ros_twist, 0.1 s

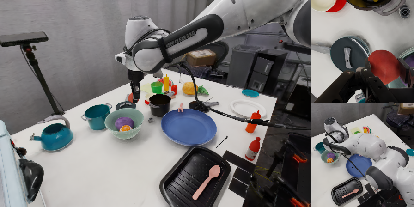R 809 158 132, 22 -4 -97, -79 58 -20, 46. Camera 317 569 496, 56 -63 -53, -76 -65 -2

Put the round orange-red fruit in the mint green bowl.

twist: {linear: {x: -0.106, y: 0.179, z: -0.028}, angular: {x: 0.57, y: 0.01, z: -0.81}}
gripper: {position: 0.006}
